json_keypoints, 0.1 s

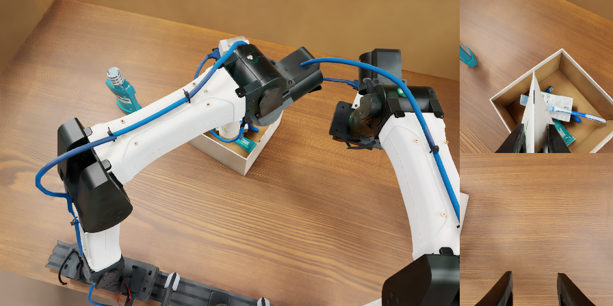R 379 -171 201, 36 0 -93, -4 -100 -2, 32. L 368 79 263, 56 42 -71, 58 -81 -2, 19. Camera -17 -22 823, 41 11 -90, 27 -96 1
{"right": {"points": [336.0, -171.4, 313.5, 379.7, -145.0, 201.8, 377.7, -197.4, 201.0]}, "left": {"points": [300.5, 28.6, 348.4, 379.1, 63.5, 262.4, 356.5, 95.1, 263.4]}}

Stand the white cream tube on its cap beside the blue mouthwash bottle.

{"right": {"points": [345.2, -132.8, 317.3, 393.7, -111.4, 206.6, 378.1, -160.4, 202.3]}, "left": {"points": [297.5, 71.7, 388.6, 380.5, 115.8, 313.0, 370.2, 135.6, 316.6]}}
